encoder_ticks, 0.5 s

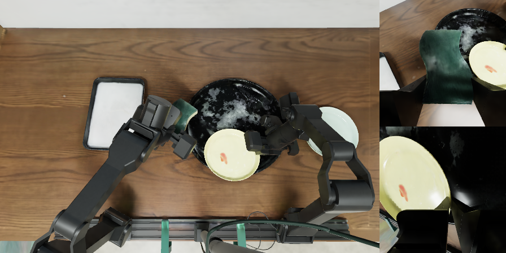R joints 0 102 56 -55 -23 -6, 244 -185 31, -18 39 -90, 2 -92 -40, 1. L joints -27 73 53 -35 5 8, 288 92 156, 47 -33 -82, -58 -81 -1, 56. Camera 31 39 910, 32 1 -95, 1 -100 0
2050,3210,2685,1422,1787,1985,1,1744,2883,2646,1651,2100,2135,56

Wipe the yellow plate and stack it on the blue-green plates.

2054,3210,2852,1260,1788,1961,0,1722,2898,2657,1655,2095,2129,52
